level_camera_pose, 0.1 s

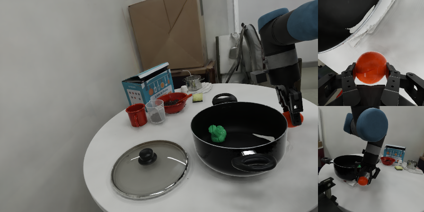R 332 336 502, 9 97 -24, 23 22 95, 50. Camera 405, -9 40 91, 98 21 0
R583584375509597476523522595050

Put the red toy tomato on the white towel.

R584588374509596475524522595011
